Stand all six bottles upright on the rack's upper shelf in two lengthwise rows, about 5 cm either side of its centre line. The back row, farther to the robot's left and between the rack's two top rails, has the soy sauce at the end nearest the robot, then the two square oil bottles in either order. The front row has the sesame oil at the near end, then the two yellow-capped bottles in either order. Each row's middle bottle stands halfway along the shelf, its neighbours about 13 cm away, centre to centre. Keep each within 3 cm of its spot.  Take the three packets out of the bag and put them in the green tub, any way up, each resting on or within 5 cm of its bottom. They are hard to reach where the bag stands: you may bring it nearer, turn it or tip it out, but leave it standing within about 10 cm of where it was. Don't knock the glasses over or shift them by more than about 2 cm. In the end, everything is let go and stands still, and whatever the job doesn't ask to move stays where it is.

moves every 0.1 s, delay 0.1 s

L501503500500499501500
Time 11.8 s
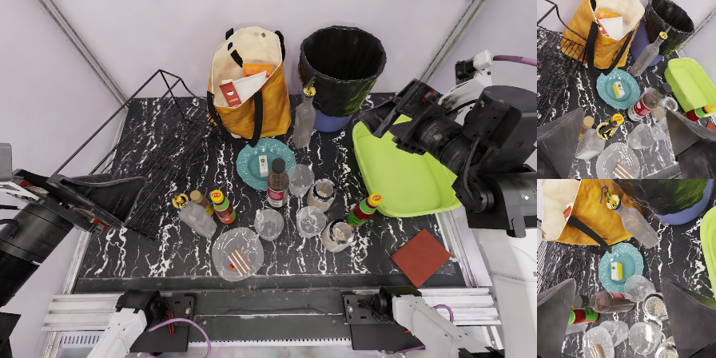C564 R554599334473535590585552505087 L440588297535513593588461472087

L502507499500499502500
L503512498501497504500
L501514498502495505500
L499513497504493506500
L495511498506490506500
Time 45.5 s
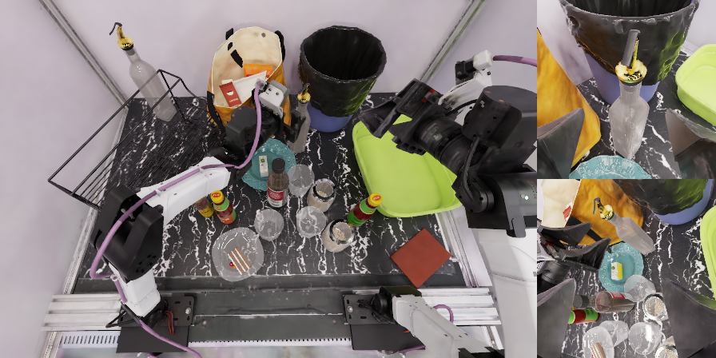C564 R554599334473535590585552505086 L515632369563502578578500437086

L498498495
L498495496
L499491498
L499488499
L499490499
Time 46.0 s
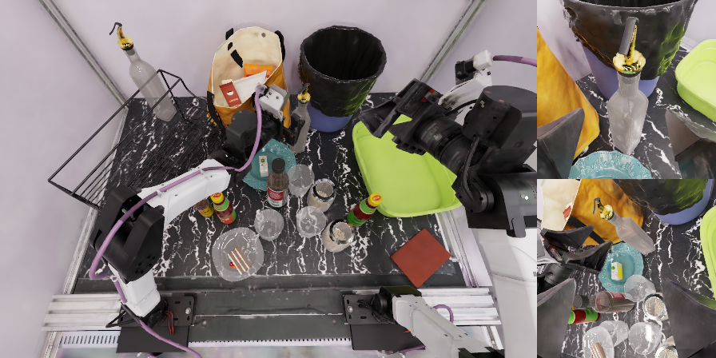C564 R554599334473535590585552505086 L514634368563502578578500437086

L499494500
hold
L500502501
L501503501
L500503501
L500503501
L500503501
L501503501
L501503501
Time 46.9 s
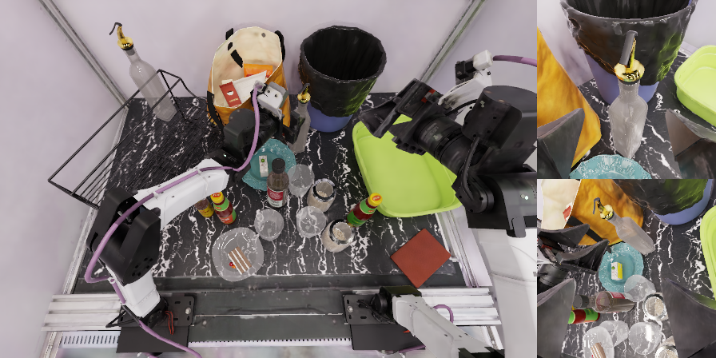C564 R554599334473535590585552505086 L514631368563500578578500437086

L500502501
L500502501
L500502501
L501502501
L501502501
L506505506499501500500
L511508511499503500500
L519512518499504500500
L524519521498505500500
L527523521498505501486
L526523521497505501486
L521517516498504501474
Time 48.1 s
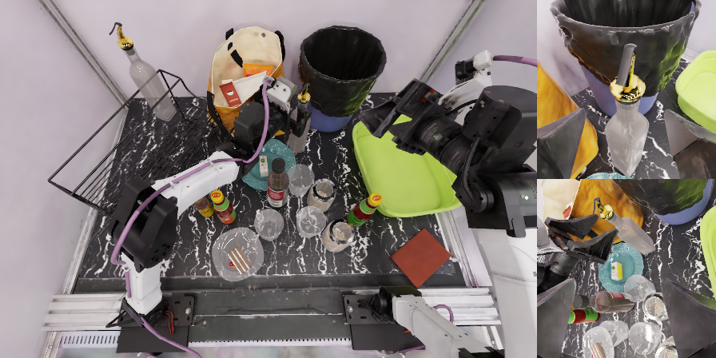C564 R554599334473535590585552505086 L520633375564499577577501436078

L516513512498503501484
L510510505498503501488
L507508502498503501500
L505509501498503501500
L506510500498502501500
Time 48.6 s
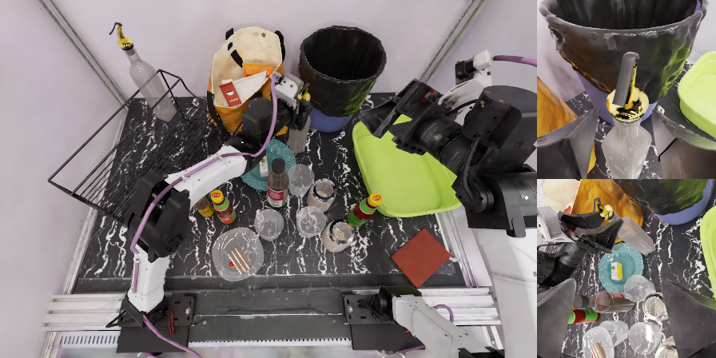C564 R554599334473535590585552505086 L524635379565499576576500435057

L506510500498502501500
L506509500
L503509501
L502507500
L501503499
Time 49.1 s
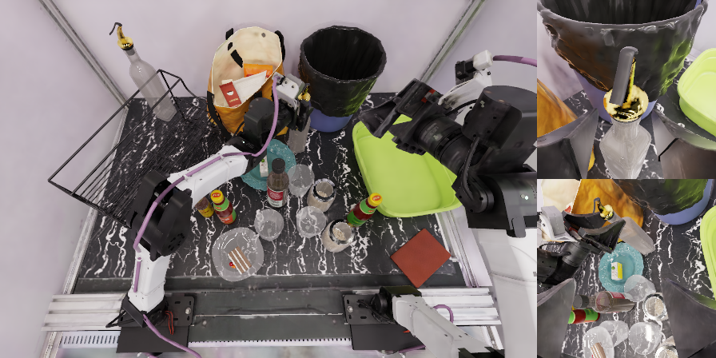C564 R554599334473535590585552505086 L524637379566501575575500434057

hold
L501498499
L500498500
L500498500
L499498500
L500498500
L500498500
L500498500
L499498500
L499498501
L499498501
L500498500
L500498500
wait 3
L500498500500500499460
L500498500500500499460
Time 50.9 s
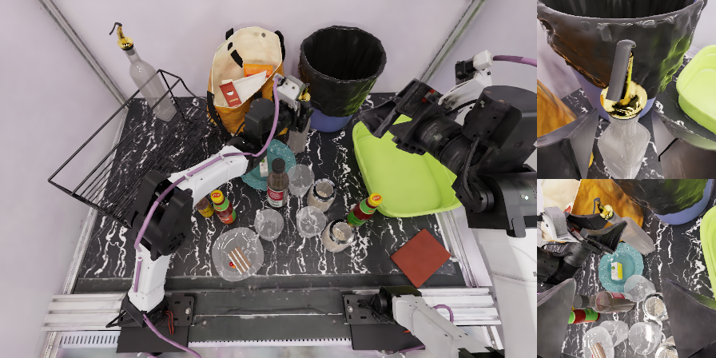C564 R554599334473535590585552505086 L525638379566502575575500434052

L500498500500500499460
L500498500500500499474
L500498500500500499474
L500498500500500499474
L500483500504500497490
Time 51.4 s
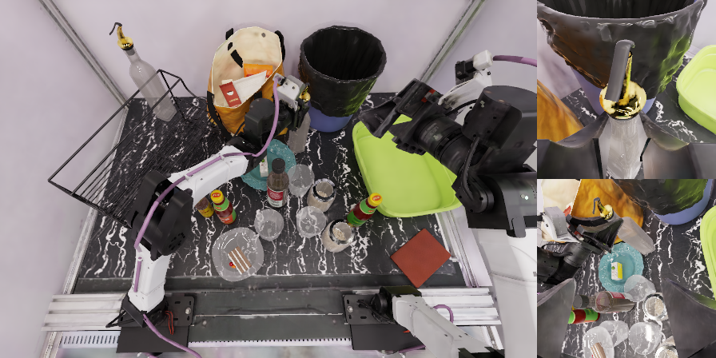C564 R554599334473535590585552505086 L525638379566501575575500434026

L501469500507500494490
L499454499509500493490
L496439499510500492490
L492423499510500492490
L490408497511500492490
L486398496511501493490
L482392495510500493490
L479397494508500495490
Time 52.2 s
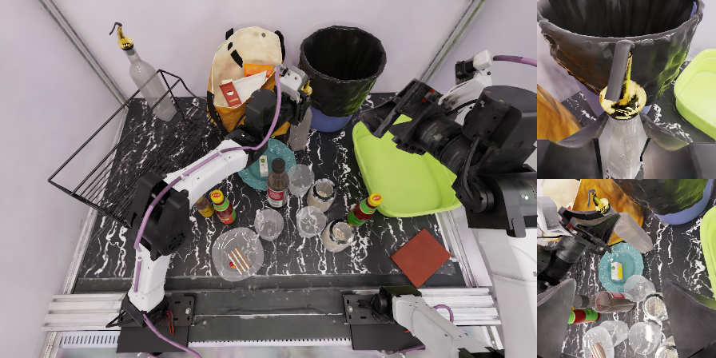C564 R554599334473535590585552505086 L525632380567504574574499433026

L477404494506500497490
L478417493504500497490
L480430492503500498490
L483443492504500497490
L486450491506500497490
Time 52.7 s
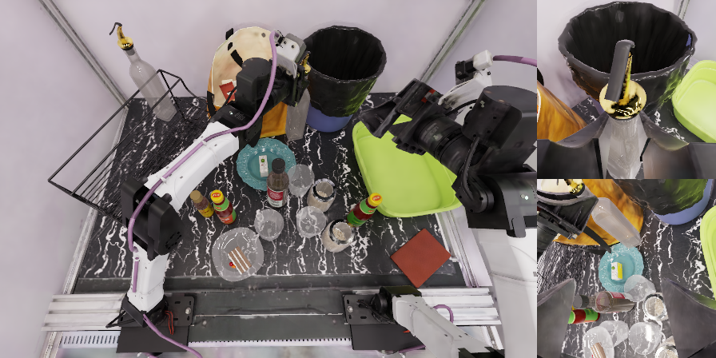C564 R554599334473535590585552505086 L522617381566508575575498434026

L489453492507501496490
L490450493509501494490
L490446494511501493490
L490442495512500492490
L490443495512500492490
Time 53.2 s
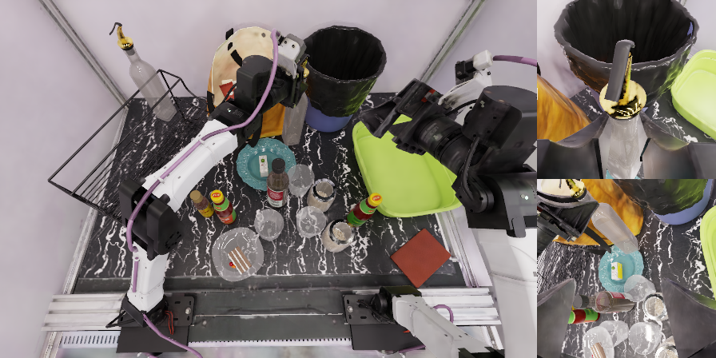C564 R554599334473535590585552505086 L521619380567514573574497433026

L492446495511500493490
L495455495510500494490
L499472497507500496490
L502496500
L504518504498500502490
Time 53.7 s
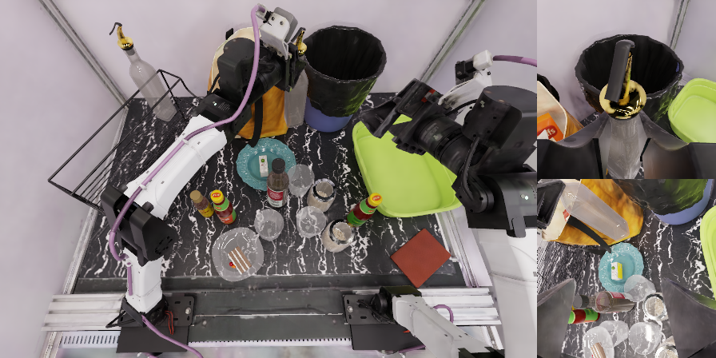C564 R554599334473535590585552505086 L518599378567497574574500433026

L505529505495500504490
L505529505494500504490
L505528505495500504490
L505528505495500504490
L505527505495500504490
L504526504495500504490
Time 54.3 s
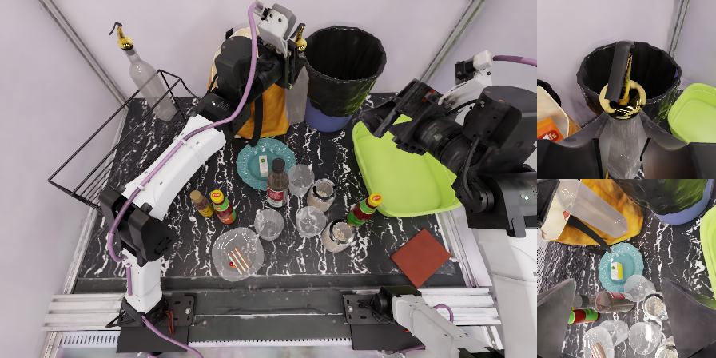C564 R554599334473535590585552505086 L518598378567496574574500433026

L503521503496500503490
L502512501497500502490
hold
L500493499
L499490499
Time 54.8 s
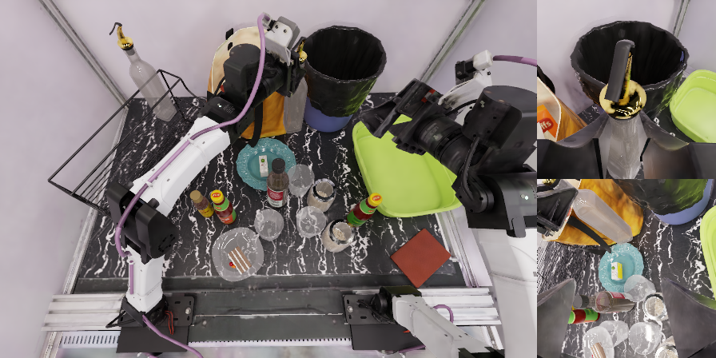C564 R554599334473535590585552505086 L519607380567503574574499433026

L499490499
L499490499
L492486494502498499490
L486482489502496499490
L472474479502493499490
L459463468503490499490
L446444459505487497490
L439429453507485496490
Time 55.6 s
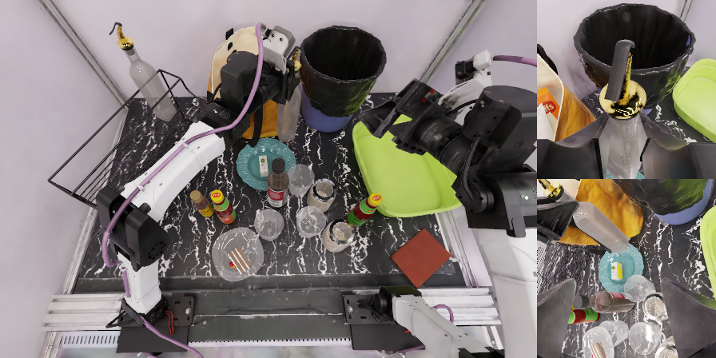C564 R554599334473535590585552505086 L514610375563509577577499437026

L434427454508483496490
L432439456505483497490
L431456464502482499490
L431473470498482501490
L426483483496482503490
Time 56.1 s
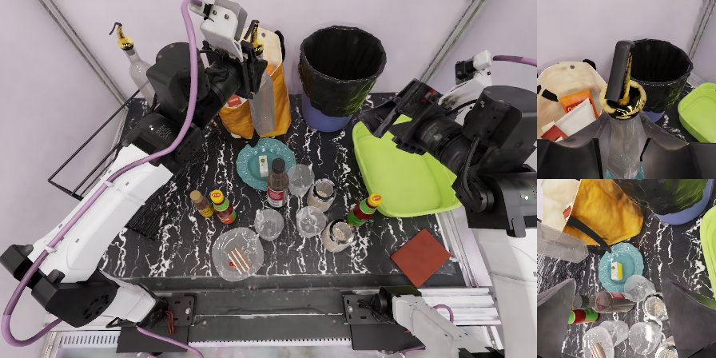C564 R554599334473535590585552505086 L493582358550496586586499450026

L421488491495481503490
L418489498495481503490
L418487500496482503490
L420482500497484502490
L421474500499485501490
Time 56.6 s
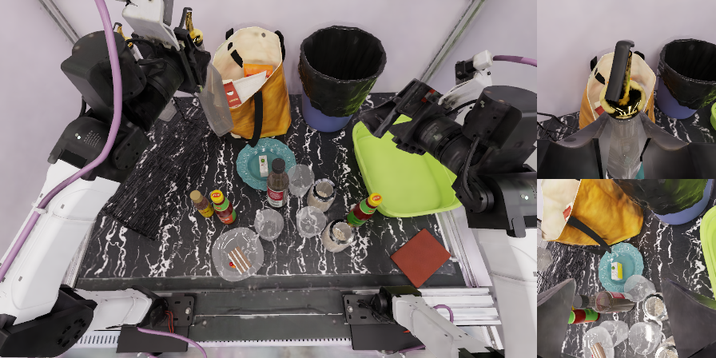C564 R554599334473535590585552505086 L465576356530501595595500470026

L423469498501487500490
L426467496502488500490
L429471497501490500490
L431476499500490500490
L432483504499491501490
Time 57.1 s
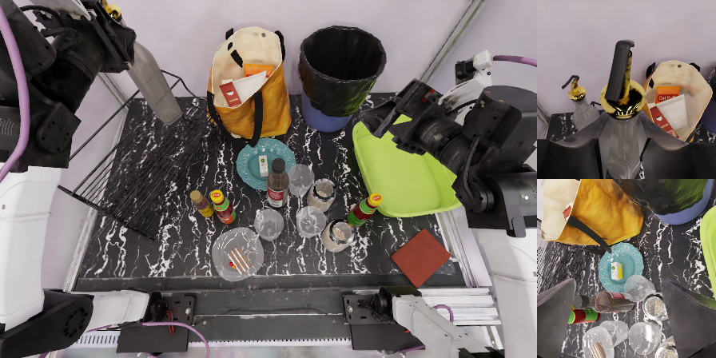C564 R554599334473535590585552505086 L433565357509499600600500491026

L433493510497491501490
L439507514495492500490
L444515514494492500490
L461520510495495500490
L475518507497498500490
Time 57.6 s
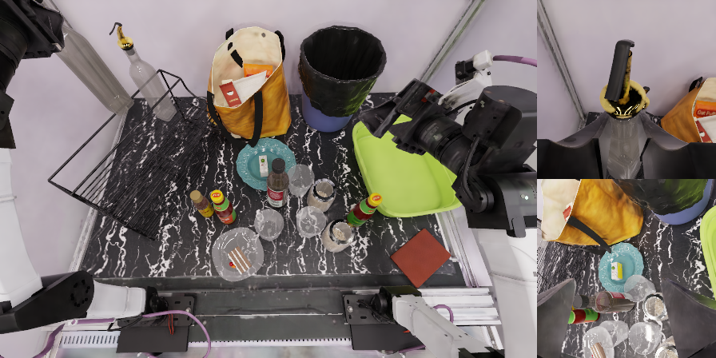C564 R554599334473535590585552505086 L406561359492499600600500508026

L487515504
L493516504
L496511501
L498502496504501501490
L499494493506500501490
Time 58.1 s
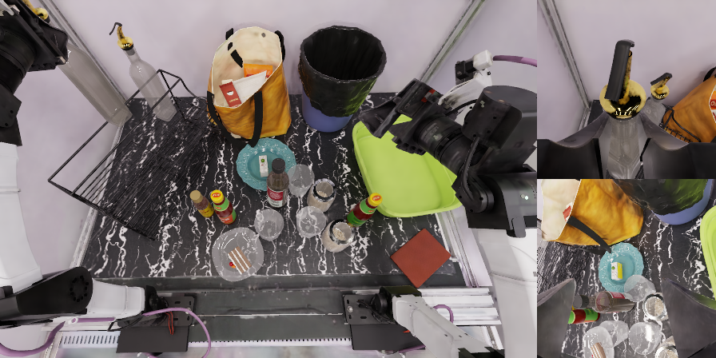C564 R554599334473535590585552505086 L401571363491507599600499509026

L499489491507500501490
L499487492506500501490
L499488494505500501490
L499491495504500501490
L498493496503500501490
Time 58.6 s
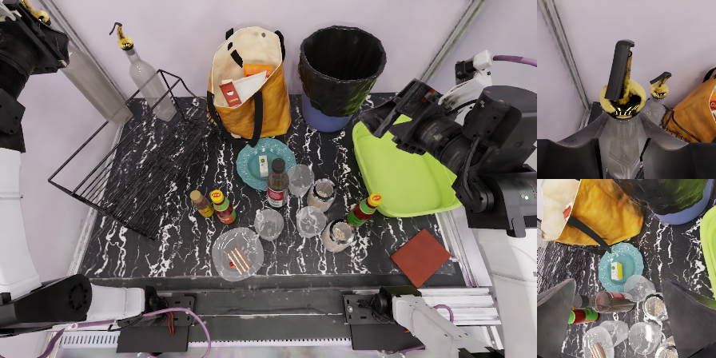C564 R554599334473535590585552505086 L401571362491504600600499509026

L498493495503500501490
L499493496503500501490
L499494496
L499496498
hold
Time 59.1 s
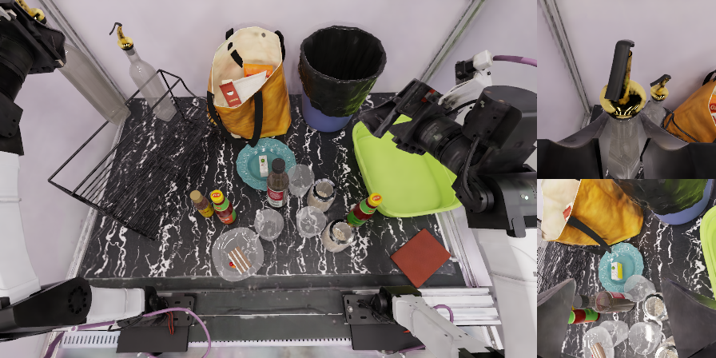C564 R554599334473535590585552505086 L401569360491501600600499509026

L499502501
L499504502
L500504502
L500504501
L500504501
L500504501
L500502501
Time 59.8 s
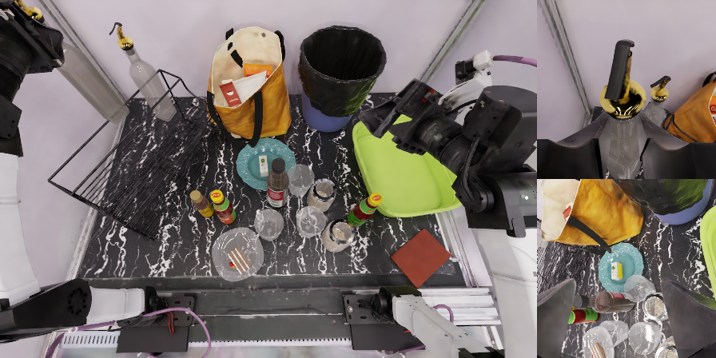C564 R554599334473535590585552505086 L401569360491500600600500509026

hold
hold
L499508501
L498516502
L497527502
L497530500
